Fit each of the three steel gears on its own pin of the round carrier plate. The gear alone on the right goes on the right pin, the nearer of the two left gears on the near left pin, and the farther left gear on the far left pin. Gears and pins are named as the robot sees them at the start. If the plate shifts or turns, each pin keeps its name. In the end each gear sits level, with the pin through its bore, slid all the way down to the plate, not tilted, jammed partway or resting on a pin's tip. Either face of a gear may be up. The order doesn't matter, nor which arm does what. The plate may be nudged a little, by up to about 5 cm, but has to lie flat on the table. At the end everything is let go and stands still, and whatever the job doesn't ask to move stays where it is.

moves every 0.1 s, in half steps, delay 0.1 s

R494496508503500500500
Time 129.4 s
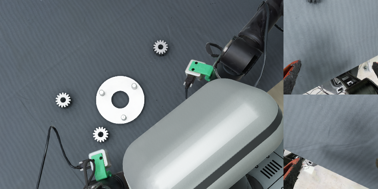C580 R549738294493599487545515588092 L489738243519593530591472530093

R486492517506500499500
R469490536508500499492
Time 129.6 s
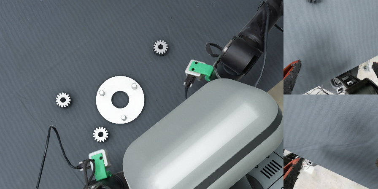C580 R549738294493599487545515588092 L489738243519593530591472530093

R449488554510500500492
R429488574510500500491
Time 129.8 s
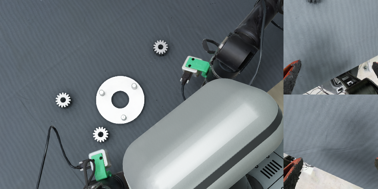C580 R546737298494599489545512588087 L489738243519593530591472530093

R419488586507500501495
R411490593509502502493
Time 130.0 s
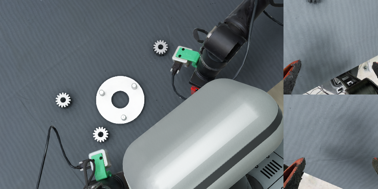C580 R539736306494599492544510589082 L489738243519593530591472530093

R412492591510502500495
R419498579508500499493
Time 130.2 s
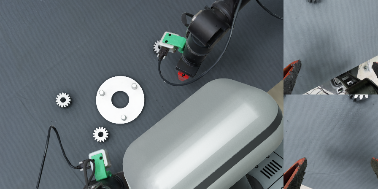C580 R531736315494600495545508589078 L489738243519593530591472530093

R427500570507500501495
R440506557507502501494
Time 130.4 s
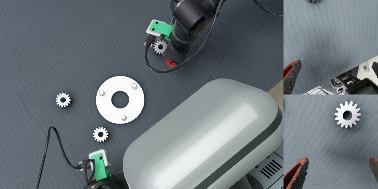C580 R523736323494600497544505589074 L489738243519593530591472530093

R447512547507502501500
R465526525506500499500
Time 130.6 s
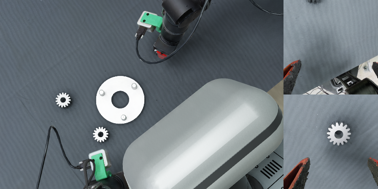C580 R518737328494600500545503589070 L489738243519593530591472530093

R481536508506500499500
R492532497
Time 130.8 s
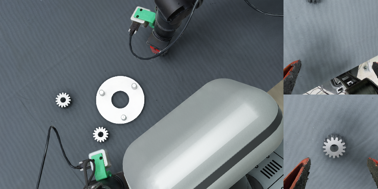C580 R515739331493600503545501589070 L489738243519593530591472530093

R498524496
R497510500
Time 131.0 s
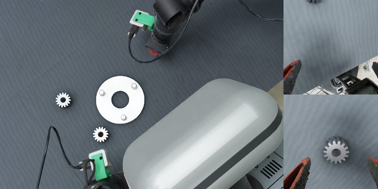C580 R514742331493600503545500589070 L489738243519593530591472530093

hold
hold
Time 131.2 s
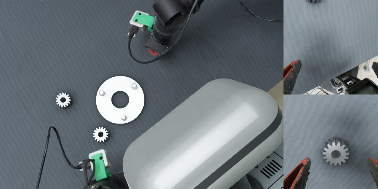C580 R514743331493600503545500589070 L489738243519593530591472530093

hold
R501508498500496500500
R507516495500492500500
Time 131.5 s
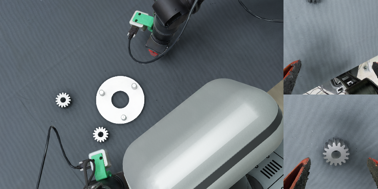C580 R514743331493600503544500590070 L489738243519593530591472530093

R508526493500492500500
R505532494500492500500
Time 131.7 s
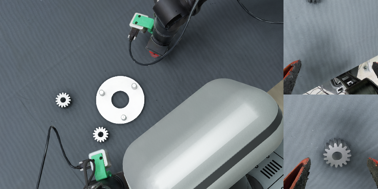C580 R514745330493600503541500591070 L489738243519593530591472530093

R501532496498492499500
R498530499500492497500
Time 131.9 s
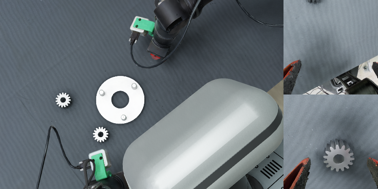C580 R515748330493600503539500592070 L489738243519593530591472530093

R496522499
R495518496
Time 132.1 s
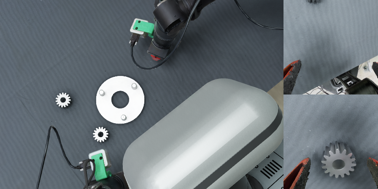C580 R515751330494600503536500593070 L489738243519593530591472530093

R496512499
R496508499
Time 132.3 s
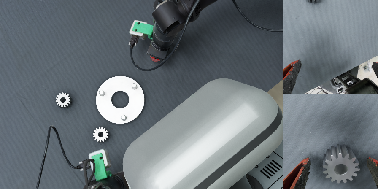C580 R515753330494600503536500593070 L489738243519593530591472530093

R497504500500500500460
R498502499500500500460
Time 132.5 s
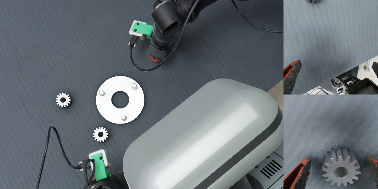C580 R514753330494600503536500593062 L489738243519593530591472530093

R500500500500500500470
R500500500500500500484
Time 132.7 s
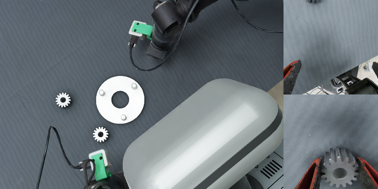C580 R514753330494600503536500593042 L489738243519593530591472530093

R500500500500500500484
R500500500500500500484
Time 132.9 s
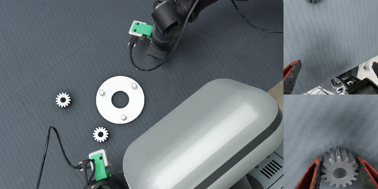C580 R514753330494600503536500593042 L489738243519593530591472530093

R500488500
R500476500
R495454483500498500490
R486436473502494501490
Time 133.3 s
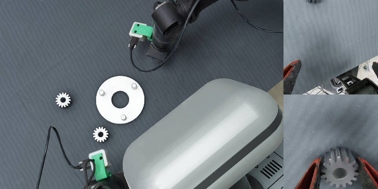C580 R515752328494600501536501593042 L489738243519593530591472530093

R471436449503488502490
R462444426502484501490
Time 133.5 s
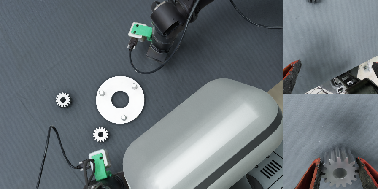C580 R514746326495600502535500594042 L489738243519593530591472530093

R458458411500480500490
R457468415502480501490
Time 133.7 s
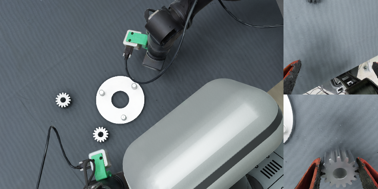C580 R511742318495600502531500595042 L489738243519593530591472530093

R460480425502482501490
R464486433499482502490
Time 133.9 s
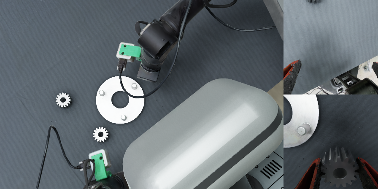C580 R507740310495600502525499597042 L489738243519593530591472530093

R468498447499482502490
R471510459499484502490
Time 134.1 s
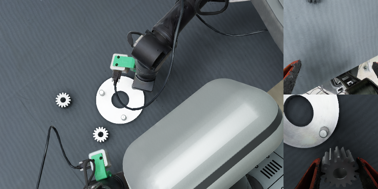C580 R504739304494600501519500598042 L489738243519593530591472530093

R475518480500488500490
R478520495502492501490
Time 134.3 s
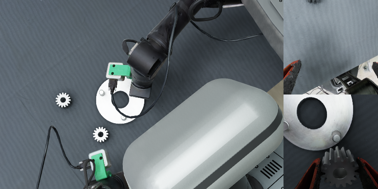C580 R501740301494600500514501599042 L489738243519593530591472530093

R483514505
R489510504
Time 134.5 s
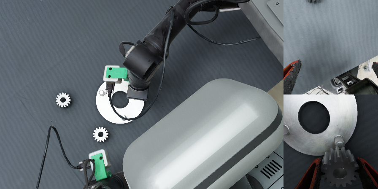C580 R499742301494600500512500599042 L489738243519593530591472530093

R493502502
R494498501
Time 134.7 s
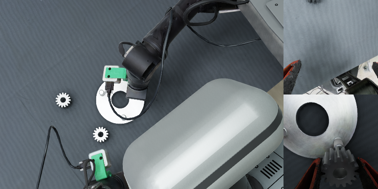C580 R499744301494600501512500599042 L489738243519593530591472530093

R497496500
R497496500
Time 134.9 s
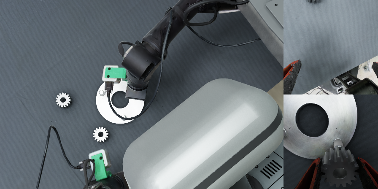C580 R499744301494600501512500599042 L489738243519593530591472530093

R496496502
R496496502
R496496502
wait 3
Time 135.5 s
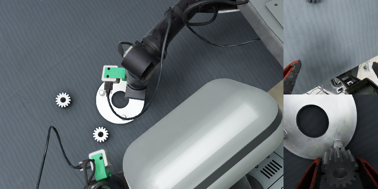C580 R498743301493600501512500599042 L489738243519593530591472530093

hold
R497502500
R493504499
R492506501
R493506499
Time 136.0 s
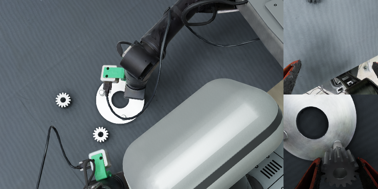C580 R498743301493600501512500599042 L489738243519593530591472530093

R494506501
R496506499
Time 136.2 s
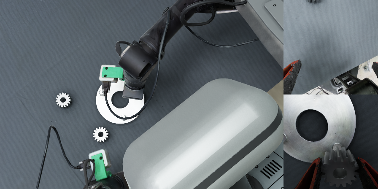C580 R497744301493600501512500599042 L489738243519593530591472530093

R497506498
R500506497
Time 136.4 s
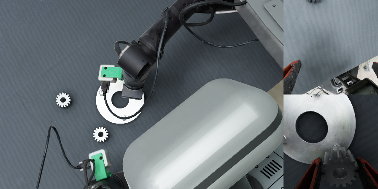C580 R496744301493600501512500599042 L489738243519593530591472530093

R500506497
R501506498
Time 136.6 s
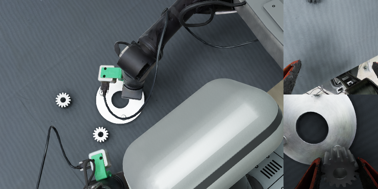C580 R496744301493600501512500599042 L489738243519593530591472530093

R501506498
R501506498
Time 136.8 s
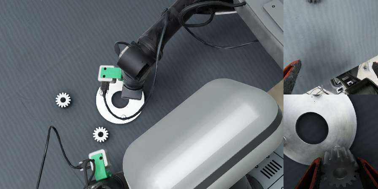C580 R496745301493600501512500599042 L489738243519593530591472530093

R500506500
R501508498
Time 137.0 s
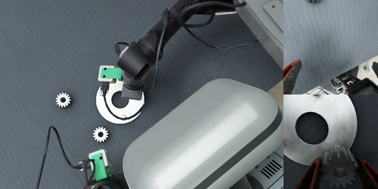C580 R496745301493600501512500599042 L489738243519593530591472530093

R501510498
R501510498
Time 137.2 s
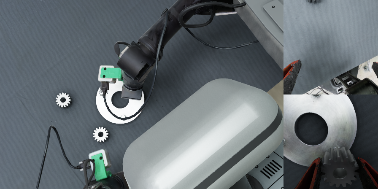C580 R496745301493600501512500599042 L489738243519593530591472530093

R502510497
R502510497
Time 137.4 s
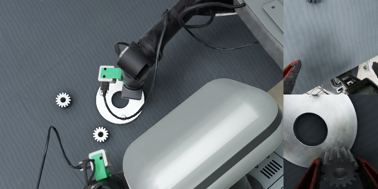C580 R496746302493600501512500599042 L489738243519593530591472530093

R502508497
R502506497
